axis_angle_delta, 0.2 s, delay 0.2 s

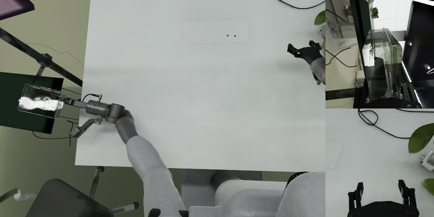R 576 -242 109, 80 10 -59, 13 -99 1, 72. L 358 732 123, 23 97 5, -4 -4 100, 57. Camera 143 191 991, 20 11 -97, 2 -99 -11

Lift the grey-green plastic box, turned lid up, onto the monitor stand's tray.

left position: 0.0 -0.1 -0.2; gripper: 7.2
